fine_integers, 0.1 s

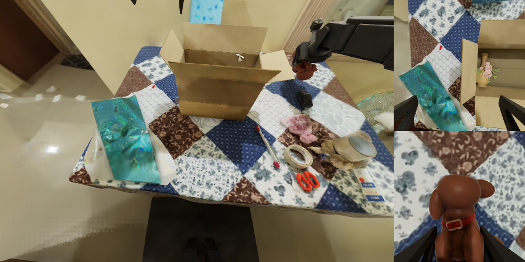R 766 -442 104, 50 -18 -85, -9 -98 15, 52. L 595 110 340, 33 9 -94, -9 -99 -13, 99. Base. Camera 218 25 435, 50 0 -87, 0 -100 1
76601,-44198,10397,28645,-761,7777,5229,59539,10982,33961,-29848,1600,-5051,9912,0,0,0

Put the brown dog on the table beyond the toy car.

77124,-44774,8068,28688,-709,7597,4248,59528,10989,33950,-29858,1577,-5042,9911,-6,0,7
